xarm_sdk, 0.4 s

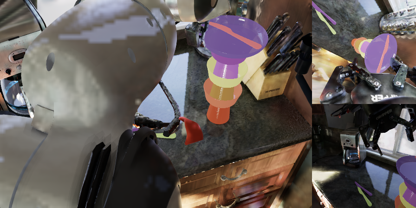R 436 -337 391, 31 -36 -88, 58 -66 48, 88. Camera -201 -12 860, 67 -20 -72, -29 -96 0
arm.set_servo_cartesian([436.1, -337.4, 390.9, 151.6, -0.2, 41.1])
arm.set_gripper_position(850)

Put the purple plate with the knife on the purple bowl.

arm.set_servo_cartesian([454.8, -334.4, 392.4, 152.3, -0.2, 40.0])
arm.set_gripper_position(847)
